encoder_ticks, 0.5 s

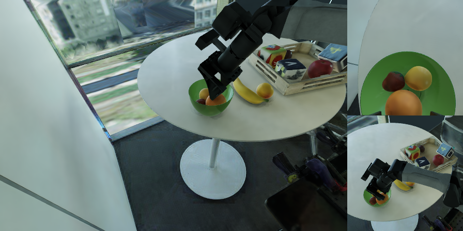R joints 25 140 140 -59 -4 0, 499 245 97, 45 28 -85, 45 -89 -5, 74. Camera 146 542 457, 66 -24 -72, -43 -90 -9
2333,3635,3639,1381,2007,2048,74

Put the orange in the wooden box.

2335,3701,3678,1372,1999,2048,74
